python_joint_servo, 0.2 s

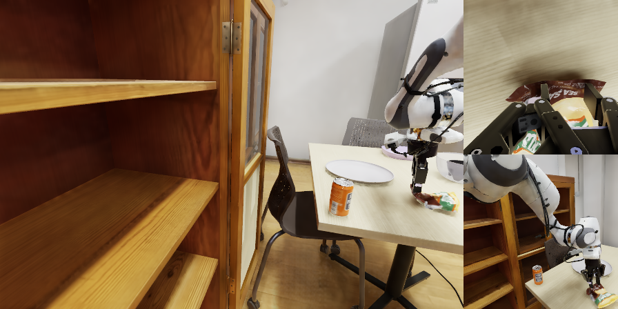R joints -21 48 -17 -94 9 139 102, 544 -411 45, -7 -8 -99, 61 -79 2, 43. Camera 94 407 385, 90 -31 -31, -32 -95 0
arm.servo_j([-0.363, 0.839, -0.295, -1.636, 0.155, 2.434, 1.773])
arm.gripper.move(0.043)

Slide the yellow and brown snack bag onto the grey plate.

arm.servo_j([-0.405, 0.768, -0.265, -1.761, 0.086, 2.501, 1.527])
